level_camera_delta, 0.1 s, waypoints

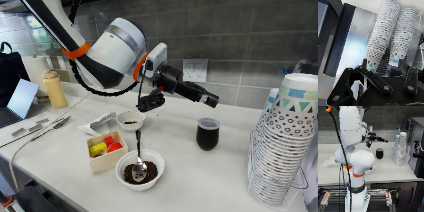R 143 163 372, 83 34 -44, 36 26 89, 76. Camera 425, -2 41 91, 100 4 0

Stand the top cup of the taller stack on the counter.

R540485485500506467501
